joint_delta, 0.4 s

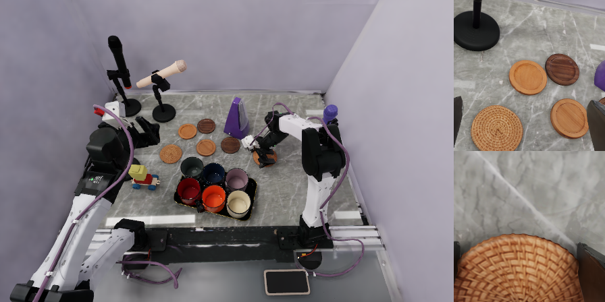R joints 13 120 82 -59 -37 -100, 341 -156 18, -22 57 -79, 93 36 0, 84. L joints -11 45 46 -11 -5 -16, 305 258 295, 98 -9 -17, -4 -96 27, 89. Camera -124 7 858, 51 -3 -86, -2 -100 2

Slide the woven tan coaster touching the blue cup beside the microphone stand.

R446562614436578462499
